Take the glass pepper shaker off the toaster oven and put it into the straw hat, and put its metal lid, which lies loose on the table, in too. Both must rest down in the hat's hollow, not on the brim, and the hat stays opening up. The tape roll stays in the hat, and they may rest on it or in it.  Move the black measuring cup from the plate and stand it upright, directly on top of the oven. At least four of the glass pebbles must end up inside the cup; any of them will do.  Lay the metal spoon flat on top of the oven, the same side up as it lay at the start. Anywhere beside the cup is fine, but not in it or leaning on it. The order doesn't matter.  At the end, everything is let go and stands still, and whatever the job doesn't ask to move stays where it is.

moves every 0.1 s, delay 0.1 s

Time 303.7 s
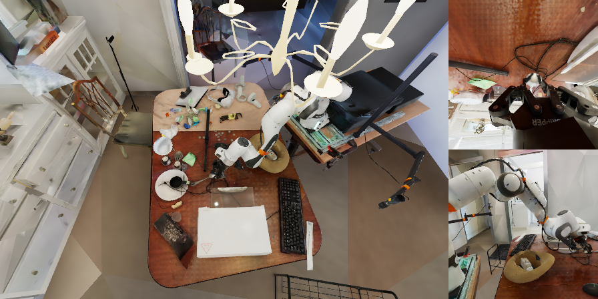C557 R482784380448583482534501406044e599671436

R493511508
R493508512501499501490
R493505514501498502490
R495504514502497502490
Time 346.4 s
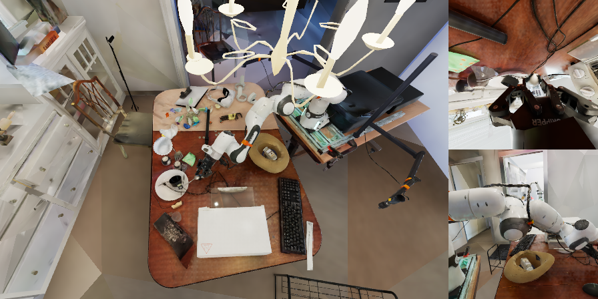C557 R458778375443564448555483418044e586699459

R502495500
R503498500
R503501499
R502503499
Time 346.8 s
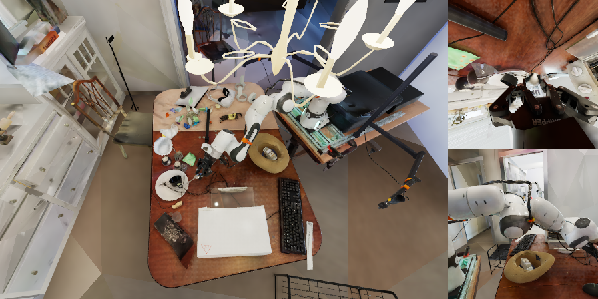C557 R459776375444564447556482419044e585697460

R500502499
hold
R498500500
R498500500
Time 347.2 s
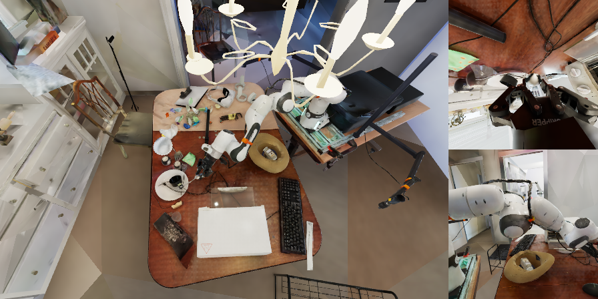C557 R459777375445565447556482419044e585696461

R498500500
R498500500
R498500500
R498500500
R499499502
R500498504501500499490
R501497505
R503496507502499497490
R505496508502499496490
R507496508503498496490
R509496509503498495490
